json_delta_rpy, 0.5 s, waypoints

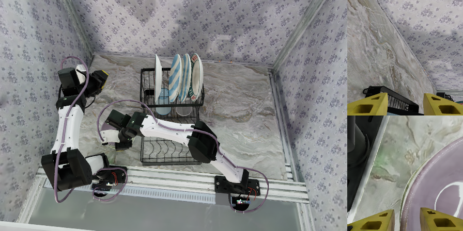R 110 247 96, -11 50 -86, 95 31 6, 20. L 351 323 257, 86 -30 -40, 23 -48 85, 27. Camera -195 -22 947, 49 3 -87, 9 -100 1

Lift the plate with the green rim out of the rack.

{"right": {"position": {"x": 32.3, "y": -74.6, "z": 130.0}, "rotation": {"roll": 13.0, "pitch": -9.2, "yaw": -30.5}, "grip": 0.33}, "left": {"position": {"x": 0.0, "y": -0.1, "z": -0.1}, "rotation": {"roll": 0.0, "pitch": 0.0, "yaw": 0.1}, "grip": 0.30}}
